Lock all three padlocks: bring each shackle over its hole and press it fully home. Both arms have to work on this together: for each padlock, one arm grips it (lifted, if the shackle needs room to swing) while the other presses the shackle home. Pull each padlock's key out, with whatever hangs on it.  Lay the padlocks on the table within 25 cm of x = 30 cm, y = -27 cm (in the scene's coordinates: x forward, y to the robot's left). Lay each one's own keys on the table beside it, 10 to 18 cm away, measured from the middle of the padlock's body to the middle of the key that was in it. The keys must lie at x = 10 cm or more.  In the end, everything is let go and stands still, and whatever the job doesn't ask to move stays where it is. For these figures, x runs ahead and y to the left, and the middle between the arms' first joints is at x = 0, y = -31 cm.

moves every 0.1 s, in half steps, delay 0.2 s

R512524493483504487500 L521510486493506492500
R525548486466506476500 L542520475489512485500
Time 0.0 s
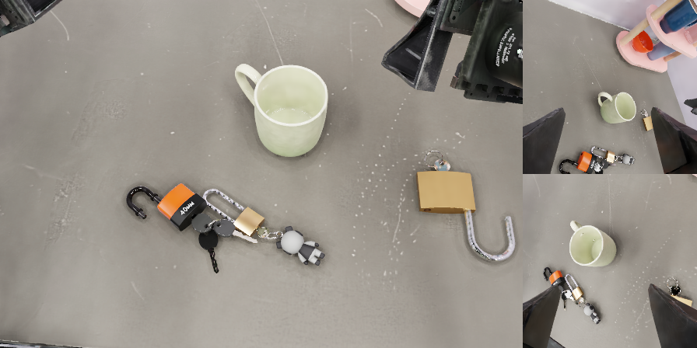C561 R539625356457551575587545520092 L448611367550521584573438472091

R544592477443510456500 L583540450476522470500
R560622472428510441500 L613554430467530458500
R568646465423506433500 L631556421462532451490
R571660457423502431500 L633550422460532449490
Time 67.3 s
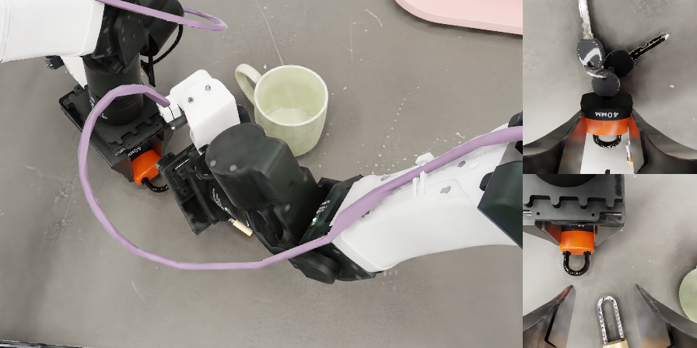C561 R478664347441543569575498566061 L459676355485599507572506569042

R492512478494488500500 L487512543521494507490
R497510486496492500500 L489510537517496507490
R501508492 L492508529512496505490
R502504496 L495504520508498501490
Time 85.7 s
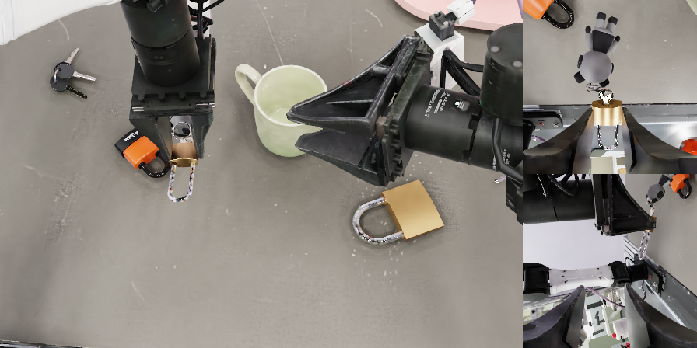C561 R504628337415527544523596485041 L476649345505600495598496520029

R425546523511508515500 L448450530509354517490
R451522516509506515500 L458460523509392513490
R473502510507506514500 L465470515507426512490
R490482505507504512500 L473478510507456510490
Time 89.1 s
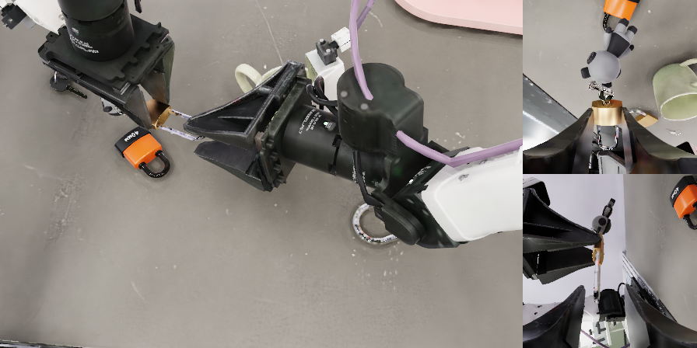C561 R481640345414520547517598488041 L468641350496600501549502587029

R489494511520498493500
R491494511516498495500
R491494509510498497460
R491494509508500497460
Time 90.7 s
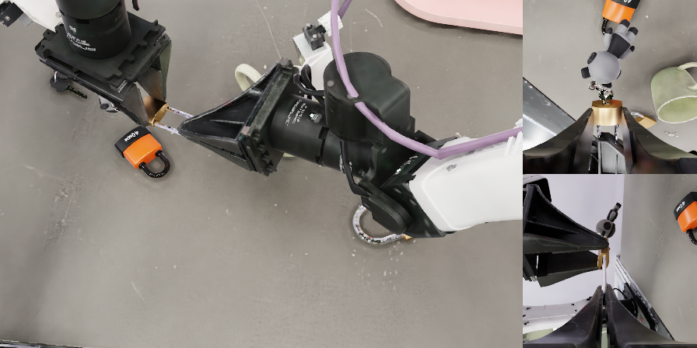C561 R479639346414519547521598498004 L467642351494600502548501588029

R498496502 L506498496
R498496502 L506498496
R498496502 L506498496
R498496502 L506498496
R498496502 L506498496
R498496502 L506498496
R498496502 L506498496
R498496502 L506498496
R498496502 L506498496
R498496502 L506498496
R498496502 L506498496
R496496504 L508498495
R492496505502500502497 L510498493
R488498507 L512498493
R485498509 L515498491
R488498507494502506497 L517496489496500494490
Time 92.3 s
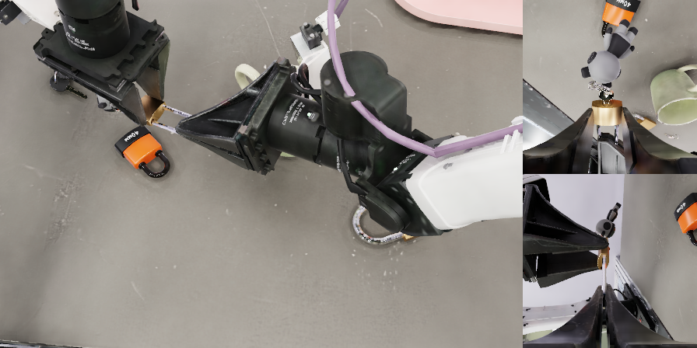C561 R478639347414519547521598498004 L466642352493600503548501588029

R490496507489504509497 L521496486495500492490
R494496504483504511497 L525496484493500488490
R494496504479506514497 L527496484493500488490
R496496504477506516497 L529496484493500486490
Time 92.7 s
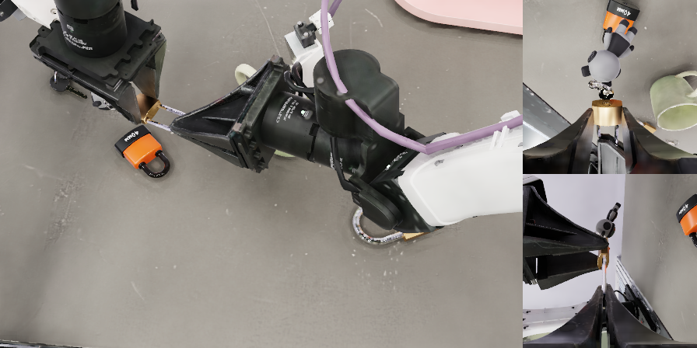C561 R477640347414519547519598495004 L465642352490599504548501588029

R496496504477506516497 L529496484493500486490
R498496504483504511497 L529496484493500486490
R500496504489502509497 L529496486493500488490
R500496506496502504497 L529494486495500486490
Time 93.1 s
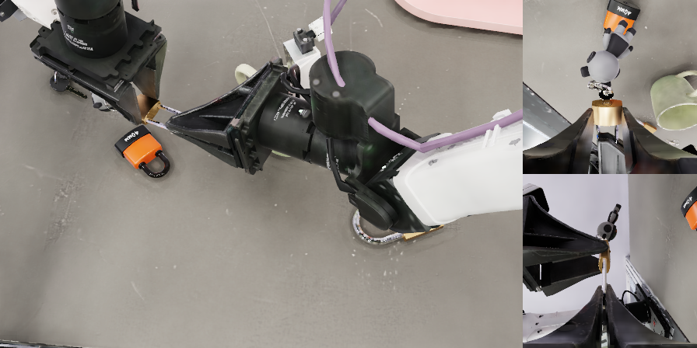C561 R476640348414519547515598488004 L465642352490599504548502588029

R500496506504500500497 L531494486495500486490
R500496506512500495497 L531494486495502486490
R500496506518500493497 L531494486495502486490
R498496506520498493497 L531494486495502486490
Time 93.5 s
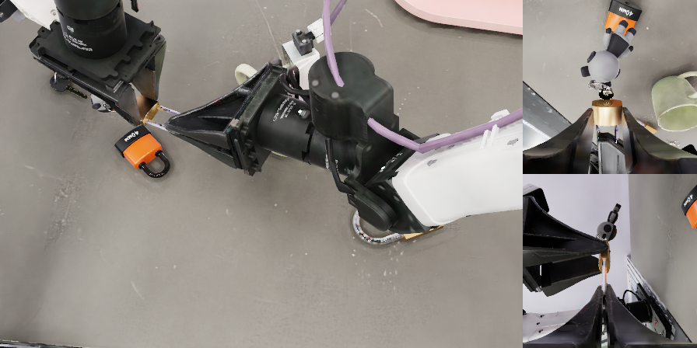C561 R476640348414519546515598487004 L464642352489599503548502588029

R498496506518500493497 L533494486495500486490
R498496506508500497497 L533494486495502486490
R499496508502502500497 L533494486495502486490
R498494506 L533494486495502486490
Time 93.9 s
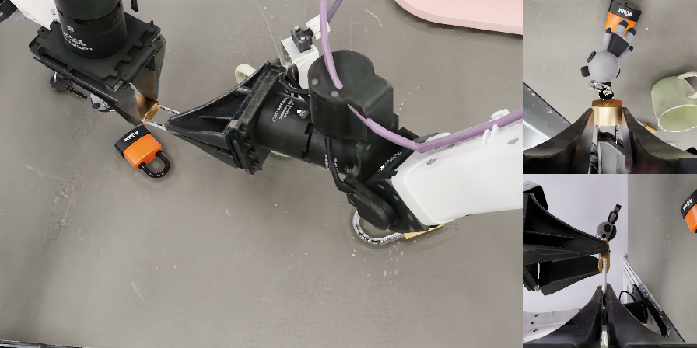C561 R476640348414519547517598491004 L464642352489599504548502588029

R500494504500502502497 L531494486495502486490
R508494501 L527494488495502486490
R514492499 L523496490495502486490
R525492490500502502531 L521496490495502486490
R539490483500502502531 L522496492495502486490
R572488467502502504527 L518498493495500486490
R599486449 L496500502
R586496442520496493500 L460522501509498509490
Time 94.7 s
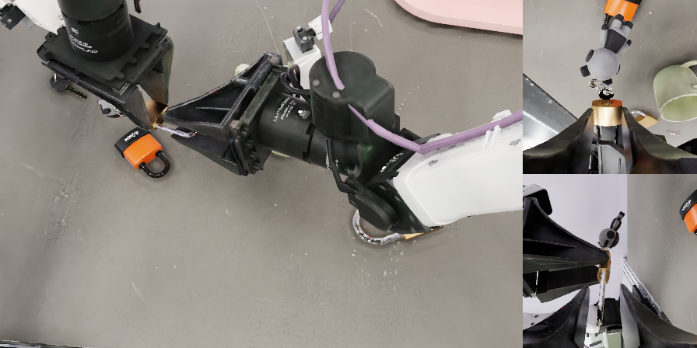C561 R478640346414519547517598491034 L469641349498600499549502587029

R560506444537490479500 L429544493513500517490
R516530443557480460500 L391576484518500525490
R494560442568476441500 L366586483524500530490
R482582443575474429505 L357596496530498534490
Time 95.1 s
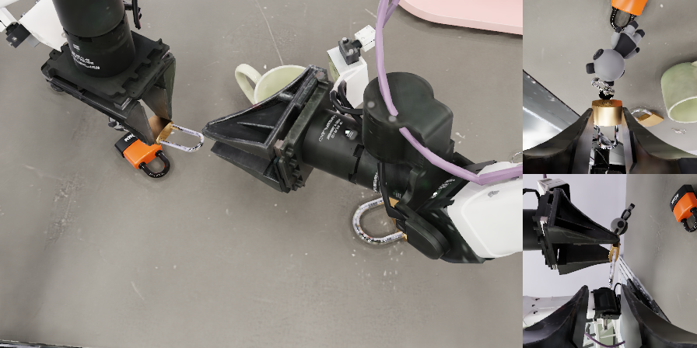C561 R487637341415516550521598504034 L465648344497600496550505586029

R483590451579474424505 L362604504533500536490
R481588463583472424508 L402600509530502532490
R482592469585472422500 L439594510528502528490
R486600469585470420507 L481574515526502522490
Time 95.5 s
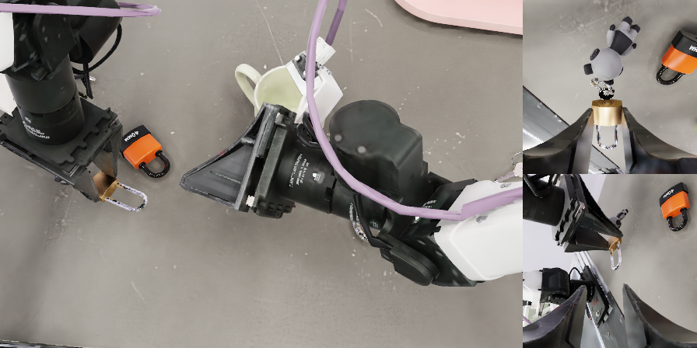C561 R479646331414525545546575546041 L447666336485599500548507587029

R490602469585468420500 L505564516525500516490
R492598474583466424507 L513550515521498515490
R494594478581466426500 L507544512517494515490
R503574488564474441506 L493530515515490515490
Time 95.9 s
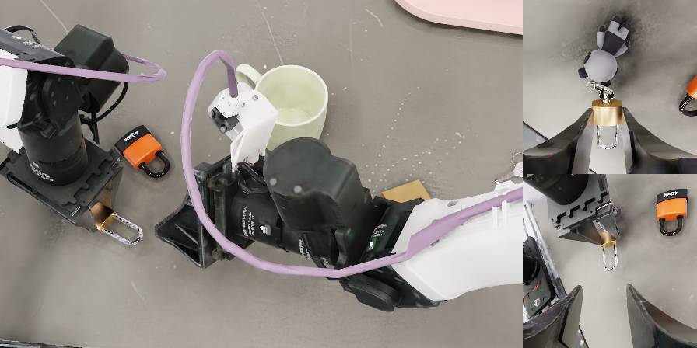C561 R473656325417535543555539574047 L451674334484599506552503585029

R512556495547480457500 L483520515513490515490
R520534503528490472500 L475512518513490517490
R523522506515494483500 L471510516511492517490
R520516503505496488500 L469510514509494517490
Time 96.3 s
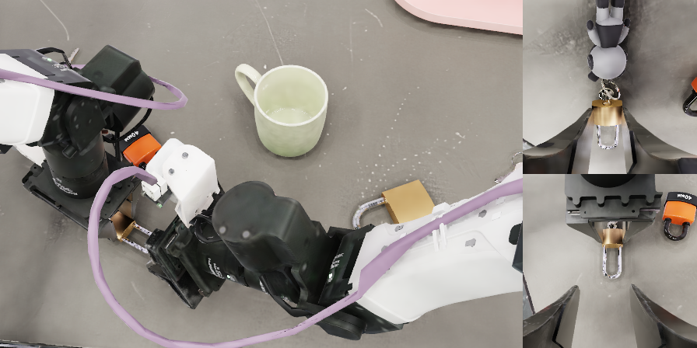C561 R471663323420541544550505586053 L454677334485599507551501586029

R518518499501496490500 L467510512509494517490
R518518497499498492500 L467510512509494517490
R518518497499498492500 L469508512509494517490
R518516497497498492500 L473504510507496514490
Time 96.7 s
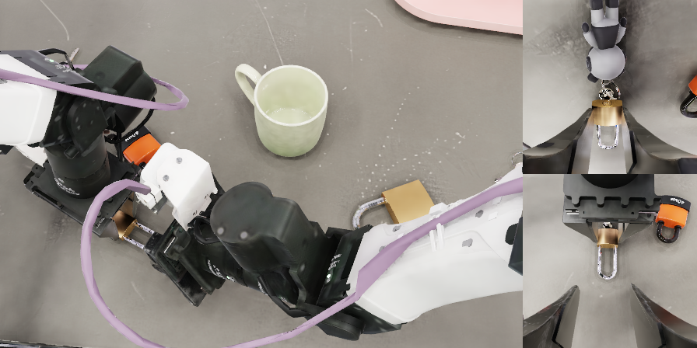C561 R471663324421541545550501587053 L453678335483598508550501587029

R516516495498498494500 L479502512507498512490
R514514495498498494500 L481502509505498512490
R512510495 L483502509505500512490
R506502498 L484502507505500510490
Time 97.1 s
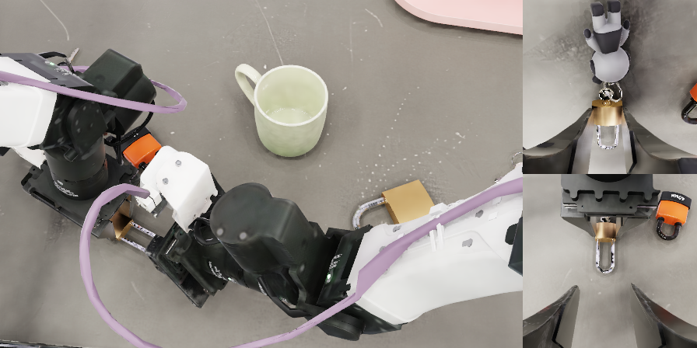C561 R473665324422543545549500587053 L452678335481598509549501587029

L490502503
R498492498 L494502498
R496492498 L496502496
R496492500 L496502496
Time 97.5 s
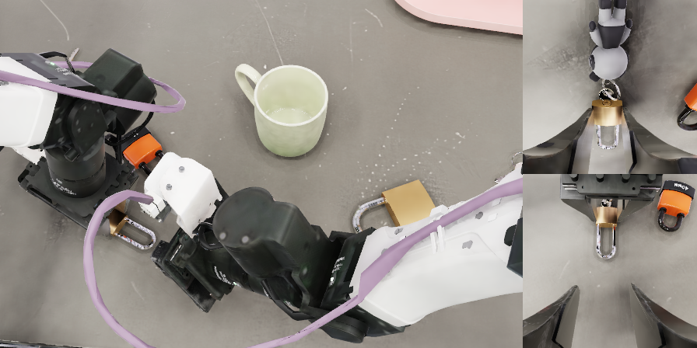C561 R474667323422545544549499587053 L451678336478597512549501587029

R498492500 L498502496
R498492502 L498502496
R498492502 L500502496
R498496502 L500502496
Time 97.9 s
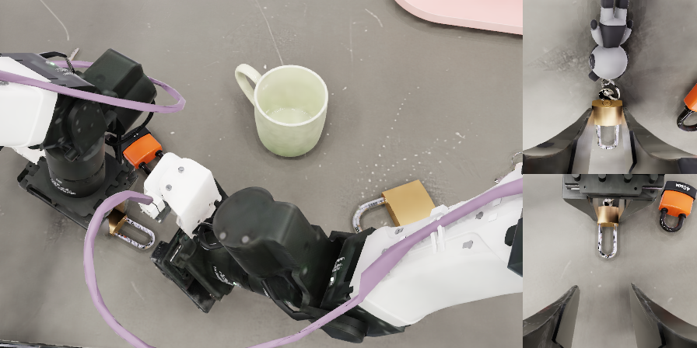C561 R473666323422545544549500587053 L450678336477597512549501587029

L500502496
L500502496
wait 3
L500502498498500500515
L500500498498500500515
R487506509 L492500501495500492514
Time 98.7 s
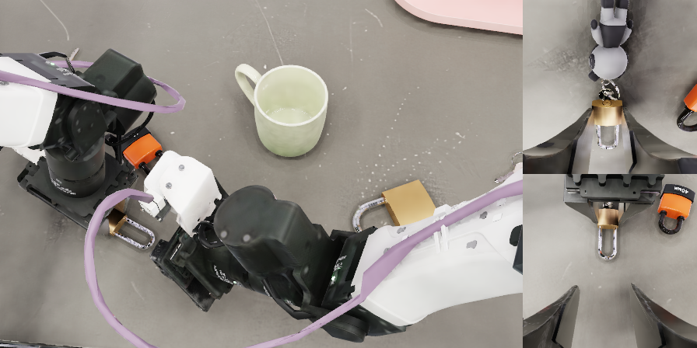C561 R473666323422544544549500587053 L450678336477597512549501587029

R471512516 L493496509493500482500
R452522527 L485496515486500473500
R438530534 L479496518484502467500
R438530534 L483496517483506465500
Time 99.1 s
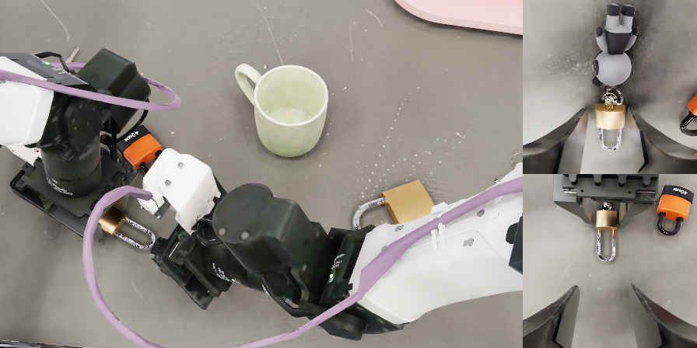C561 R471666325422544544549500587053 L448679337480598508547502588042

R456520523 L501496510488510471500
R461514519500500504500 L509496507492512474500
R467514516 L509496509495510482500
R465518517 L507496510495508482500
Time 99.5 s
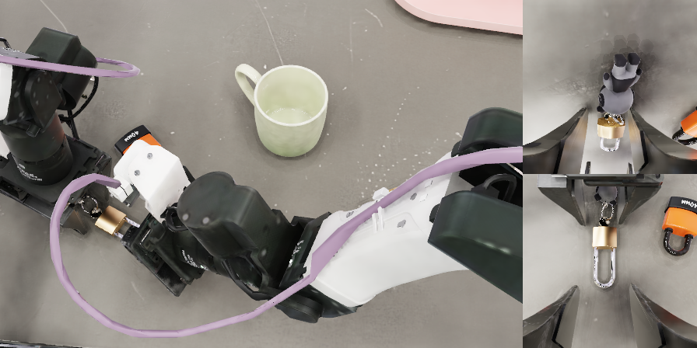C561 R465670329422545544549500587053 L444679338491600502547503588042

R469520516 L507496510495506484500
R473516512 L505496510497504486500
R475514512 L505496510499504490500
R475514510 L505496510499504492500
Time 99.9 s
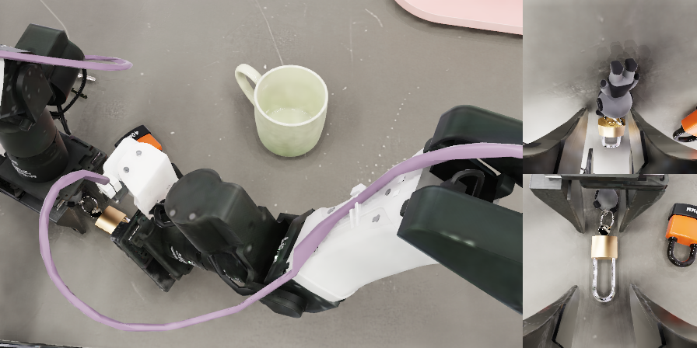C561 R462673331422545544549500587053 L444679338497600499548502587042

R477516510 L505496510502502494500
R479516510 L505496510
R482512507 L505496510
R484506507 L505496508
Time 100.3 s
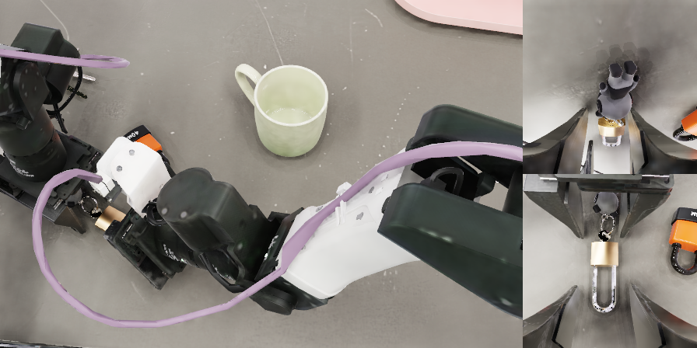C561 R460674332422545544549500587053 L444679338498600499549502587042

R486504505 L505496508
R488504505 L505496508
R488504503 L504496506
R488506503 L504496506
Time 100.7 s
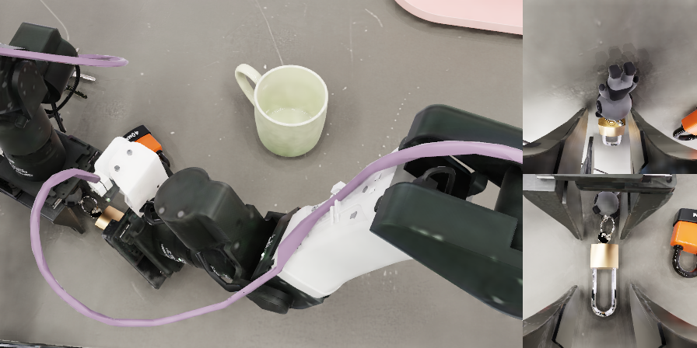C561 R459675332422544544549500587053 L444679339499600498550502587042

R490506503 L504496506
R494504500 L504496506
L504496506
L504496506
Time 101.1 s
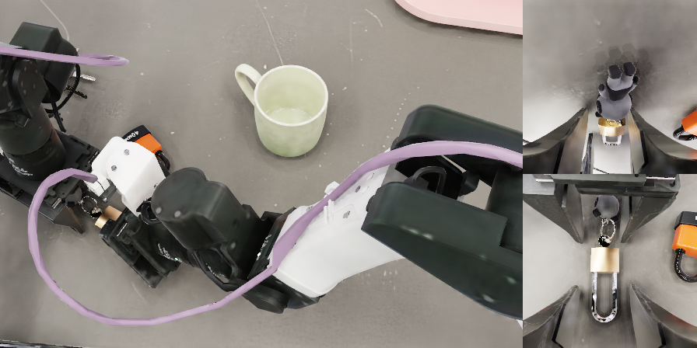C561 R458676332422544544549501587053 L444679339499600498550502587042

L504496506
L504496506
L504498504
hold
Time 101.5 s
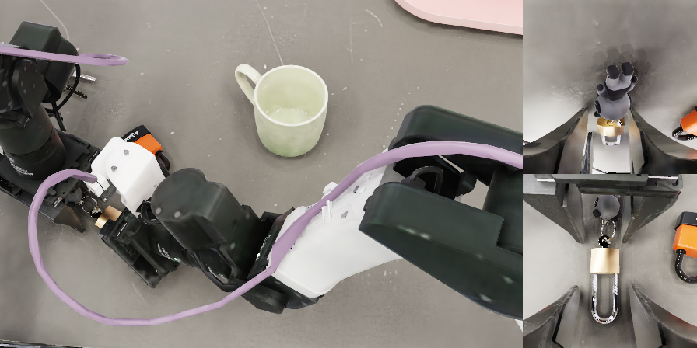C561 R458675332422544544549501587053 L444679339499600498550502587042

hold
hold
hold
R500500500500500500460 L500500500498500500460
R500500500500500500460 L500500500500500500460
